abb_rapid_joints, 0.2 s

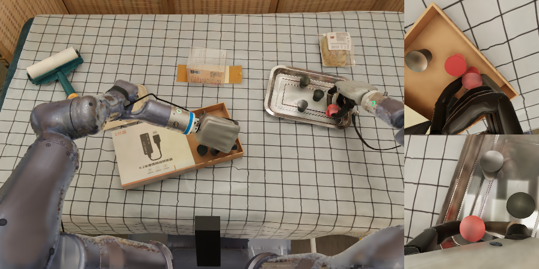R joints 40 -82 14 -47 -119 16 56, 471 -334 21, -23 39 -89, 97 15 -18, 23, tips -1 98 111, -16 120 140, -25 79 102, -36 79 79, -53 78 71. L joints -77 -111 23 -26 121 69 7, 368 -21 25, 0 0 -100, -37 -93 0, 23, tips 32 94 112, 60 115 132, 54 77 86, 61 79 67, 72 81 52. Camera -3 -1 860, 41 4 -91, 7 -100 -2
T_ROB_R: MoveAbsJ [40.3,-82.2,14.3,-46.8,-119.3,16.3,55.8], vmax, fine, tool0;
T_ROB_R: g_MoveTo 23.2;
T_ROB_R: Set_thumb [-0.9,97.8,111.5];
T_ROB_R: Set_index [-15.6,120.5,139.9];
T_ROB_R: Set_middle [-25.4,78.7,102.3];
T_ROB_R: Set_ring [-36.2,78.5,78.7];
T_ROB_R: Set_little [-52.6,78.4,71.1];
T_ROB_L: MoveAbsJ [-76.7,-110.6,22.5,-26.2,121.5,69.5,7.3], vmax, fine, tool0;
T_ROB_L: g_MoveTo 22.6;
T_ROB_L: Set_thumb [31.7,93.8,111.6];
T_ROB_L: Set_index [60.4,115.1,132.3];
T_ROB_L: Set_middle [53.7,76.5,85.9];
T_ROB_L: Set_ring [60.8,78.9,67.2];
T_ROB_L: Set_little [71.5,80.9,51.8];

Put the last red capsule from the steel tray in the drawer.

T_ROB_R: MoveAbsJ [38.8,-74.8,19.5,-57.5,-117.5,10.8,51.7], vmax, fine, tool0;
T_ROB_R: g_MoveTo 0.0;
T_ROB_R: Set_index [-15.6,119.9,139.8];
T_ROB_R: Set_middle [-25.4,78.7,102.2];
T_ROB_L: MoveAbsJ [-76.8,-110.5,22.5,-26.5,121.4,69.3,7.4], vmax, fine, tool0;
T_ROB_L: g_MoveTo 39.7;
T_ROB_L: Set_thumb [33.5,92.1,114.7];
T_ROB_L: Set_index [60.6,118.6,133.4];
